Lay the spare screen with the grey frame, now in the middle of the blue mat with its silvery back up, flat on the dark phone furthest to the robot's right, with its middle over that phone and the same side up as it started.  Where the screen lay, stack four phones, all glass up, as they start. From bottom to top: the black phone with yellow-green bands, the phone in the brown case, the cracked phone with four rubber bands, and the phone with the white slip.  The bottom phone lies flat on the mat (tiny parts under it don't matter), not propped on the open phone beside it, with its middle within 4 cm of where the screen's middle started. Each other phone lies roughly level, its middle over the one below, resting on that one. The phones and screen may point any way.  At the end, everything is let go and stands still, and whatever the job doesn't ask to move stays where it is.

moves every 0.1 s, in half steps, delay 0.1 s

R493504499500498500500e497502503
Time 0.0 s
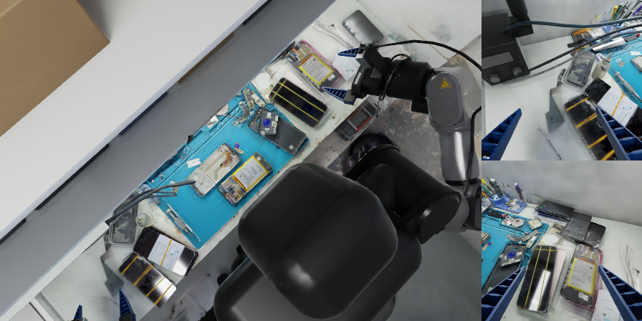C581 R557721343427558536542498591101e618695256 L410725195471560575593499538101e492698134

R473516494497492503500e492512512
R443534485493486504500e482522522
R416548476490478505500e471532534
R390554463490468505500e462540544
R367558449492462506500e452544551
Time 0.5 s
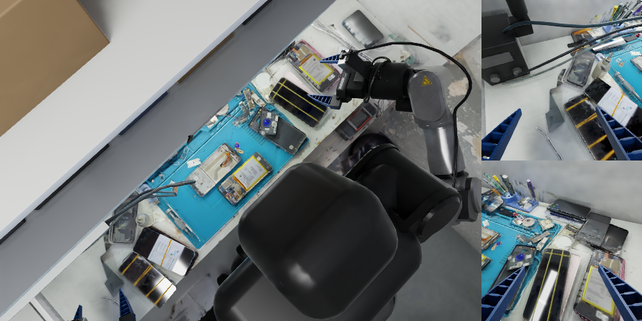C581 R542730338421558521528504596101e613700262 L410725195471560575593499538101e492698134

R352558433492454506500e444544557
R346554416492448503500e434542562
R345548405496444499500e427538566
R352542395500442497500e424530566
R367536390504440496500e423524562
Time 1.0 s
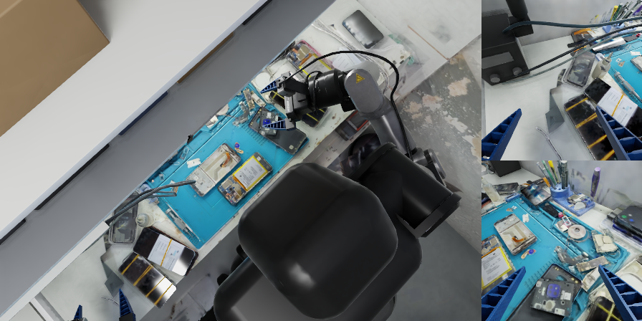C581 R505744317421558482484508598101e597709276 L410725195471560575593499538101e492698134

R390534389508440494500e423516559
R409530396512442492500e425510553
R432530406514446491500e431504548
R451526421514454491500e441500540
R467522439512462492500e452498531
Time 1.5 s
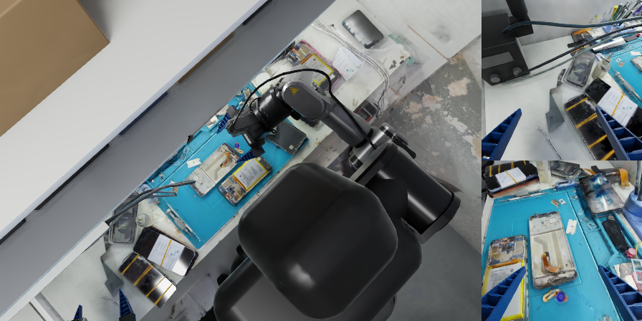C581 R485753292441567454440502580101e581712288 L410725195471560575593499538101e492698134

R479516458511472494500e464496524
R489510476508484497500e479498513
R495506490504492498500e492498506
hold
hold
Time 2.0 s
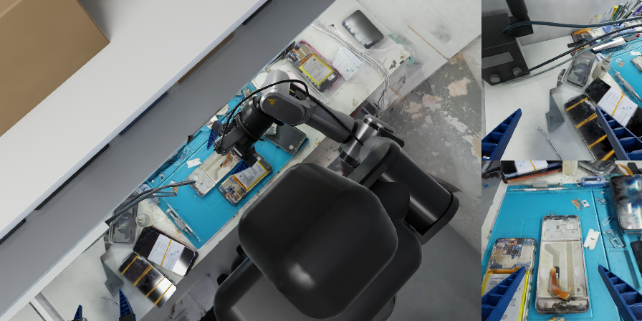C581 R482755286449571451430500571101e575712292 L410725195471560575593499538101e492698134

hold
hold
R500506497500500500482
R496508496500500500482
R493510493500502500489e509488519
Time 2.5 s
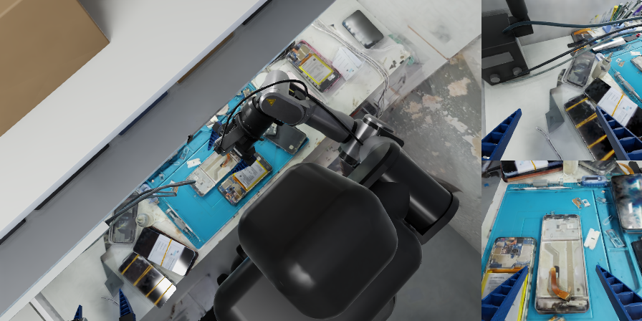C581 R482756286450571451430500571085e575711292 L410725195471560575593499538101e492698134

R491508492e512482528
R498508496
R496506496
R494504497
R496504499e508480529
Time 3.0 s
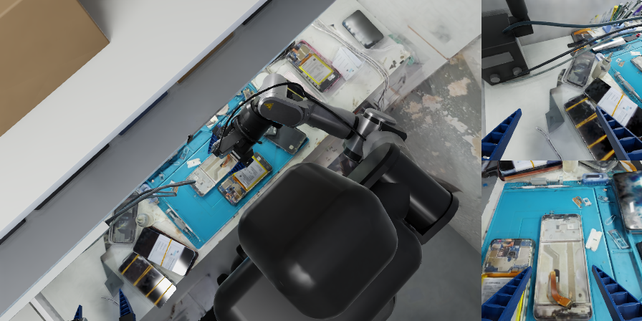C581 R480758285450571451430500572084e577709296 L410725195471560575593499538101e492698134

R497506500e510478534
R503512503
R499508499
R499506499
R499506499e502490513
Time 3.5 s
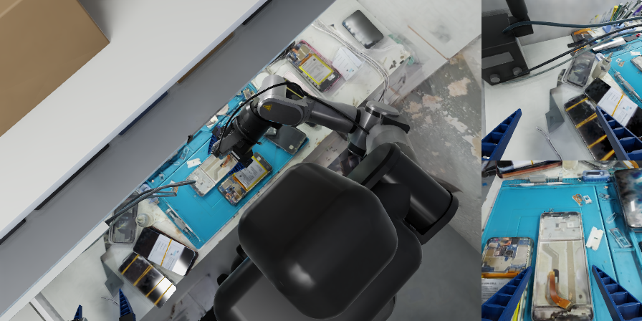C581 R480759285450571451430499572084e578707299 L410725195471560575593499538101e492698134

R499508499e502488515
R501508501
R500508500
R499506499
R500502497499500499479
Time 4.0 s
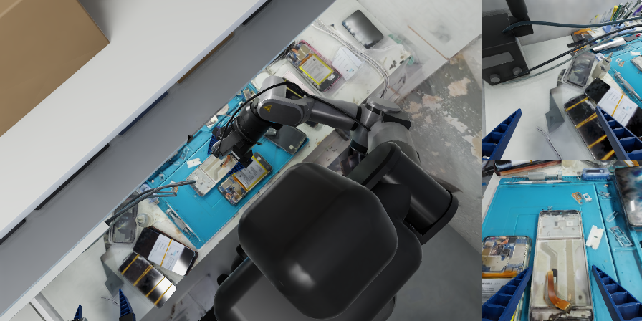C581 R480761285449571451430499572083e578706301 L410725195471560575593499538101e492698134

R500500497499498499480
R499498499499500501488
R499498499499500501487
R499498499500500500487e502494507
hold
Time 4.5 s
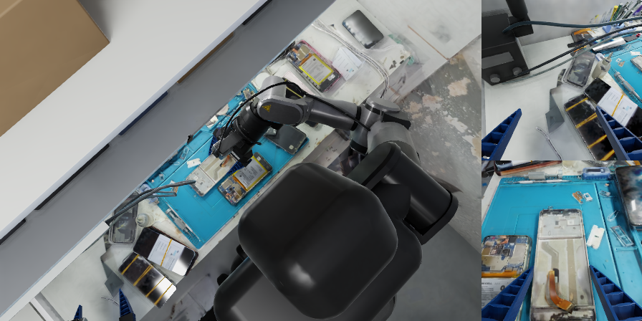C581 R480761284450571451430500572076e578705301 L410725195471560575593499538101e492698134

hold
hold
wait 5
R500488500
R500476500
R500458500
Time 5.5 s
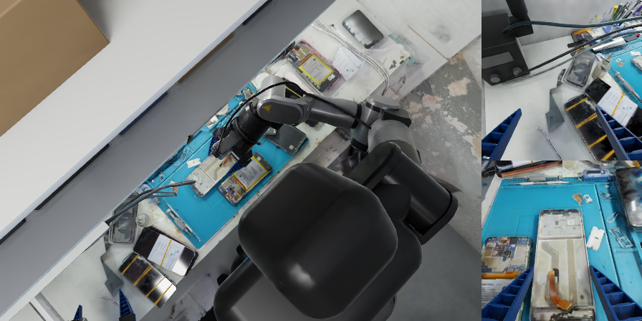C581 R480759284450571451430500571076e579704302 L410725195471560575593499538101e492698134

R501446501
R513450515500506500490
R529462527500512500490
R547466538500518500490e567466510
R552460543500522500490e575460507
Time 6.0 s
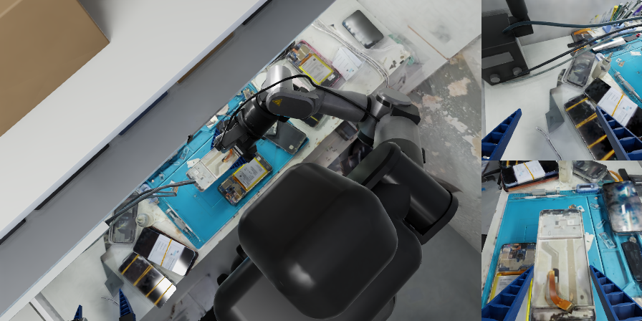C581 R484747289445570454436500577076e586699305 L410725195471560575593499538101e492698134

R557460548500522500490
R555458546500522500490
R551464542500520500490
R544468535500516500490
R526486519501510499490
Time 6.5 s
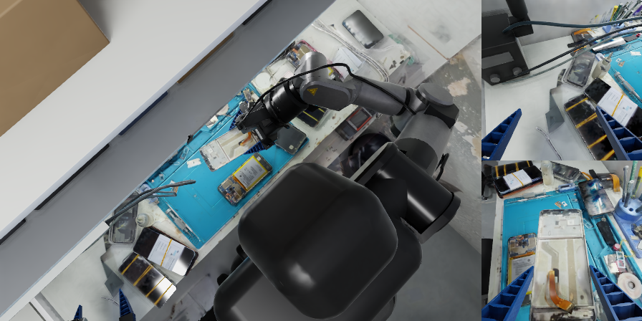C581 R497737299438570464450500587076e601691304 L410725195471560575593499538101e492698134

R509498508
R501502501
hold
hold
R503504517499506499490e503500497
R508510559497520500490e510502490
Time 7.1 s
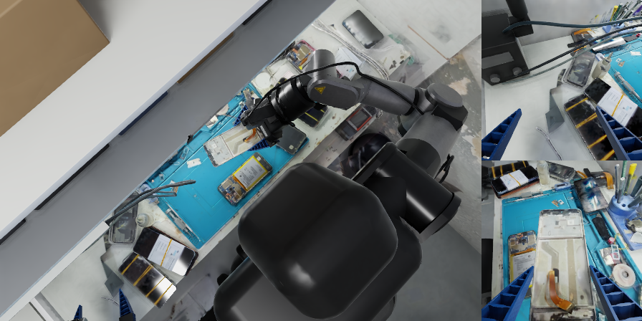C581 R498736301438570466452500588076e604690303 L410725195471560575593499538101e492698134

R521518618496542502490e519502480
R547530672494562500490e529502469
R589538709493578499490e534500461
R641544730494588500490e539498455
R698546731496596499490e542494449
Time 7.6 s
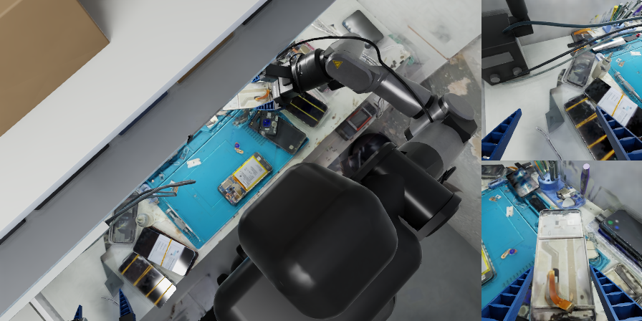C581 R514743345427569502506503600076e610690296 L410725195471560575593499538101e492698134

R749544711498598496490e543492448
R665526616500558497490e526494467
R679522590500554497490e523492469
R730516597503568497490e526490464
R775516587503574491490e530486459
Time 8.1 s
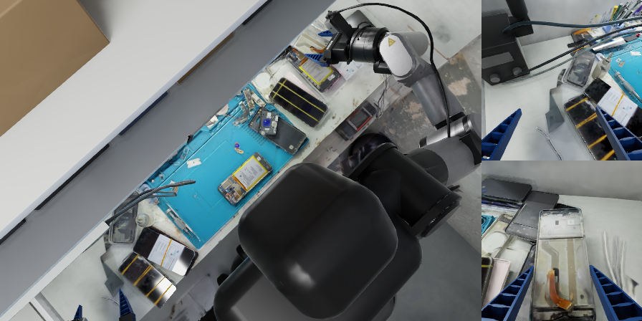C581 R566749382445570546565502576076e617688287 L410725195471560575593499538101e492698134

R718508545503556494490e523488467
R635502519503534497490e513492480
R557502504500514500490e505496491
R514500500
hold
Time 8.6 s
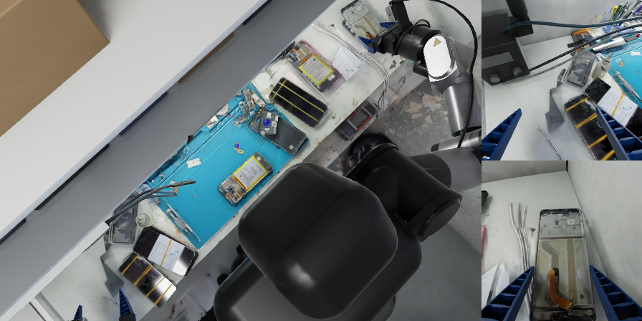C581 R596750388461570560583499556076e621686282 L410725195471560575593499538101e492698134

hold
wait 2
R501504499
R500506500
R500508500
R499510499
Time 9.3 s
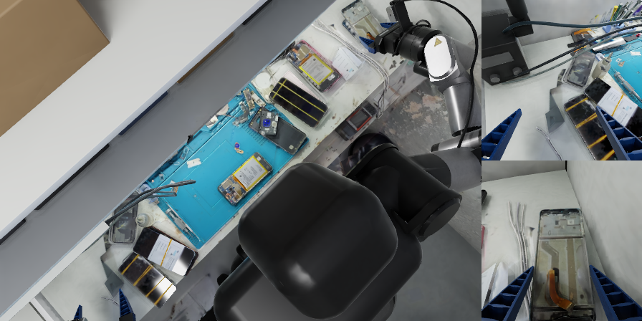C581 R597751388461570559583499556076e621686282 L410725195471560575593499538101e492698134

R499510499
R497510500
R499508501
R497510500
R497510500
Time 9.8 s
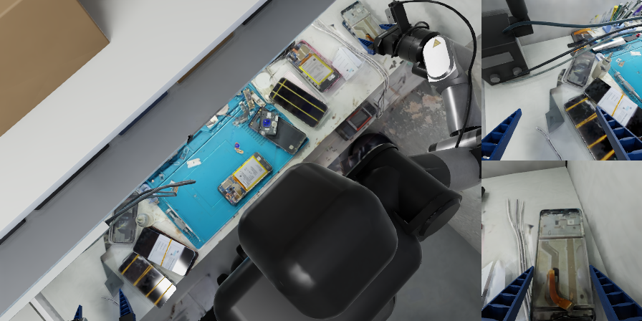C581 R597753388461570559583499556076e620687282 L410725195471560575593499538101e492698134

R497510500
R499508501
R499506501
R497506500
R497508500
